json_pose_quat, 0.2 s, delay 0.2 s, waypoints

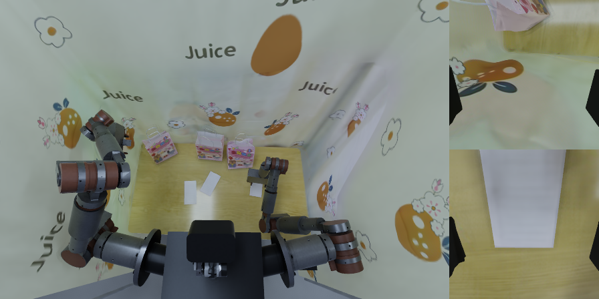R 330 -223 76, -8 0 -100, -15 -99 1, 72. L 435 437 353, 29 0 -96, -96 1 -29, 72. Camera 1 -24 1309, 40 0 -92, 1 -100 1
{"right": {"position": [0.330, -0.223, 0.076], "rotation": [0.003, 0.996, -0.074, -0.039], "gripper": 0.072}, "left": {"position": [0.435, 0.437, 0.353], "rotation": [0.104, -0.695, 0.704, -0.100], "gripper": 0.072}}

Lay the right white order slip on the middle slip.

{"right": {"position": [0.333, -0.221, 0.052], "rotation": [0.003, 0.996, -0.076, -0.038]}, "left": {"position": [0.436, 0.440, 0.355], "rotation": [0.105, -0.695, 0.704, -0.100]}}
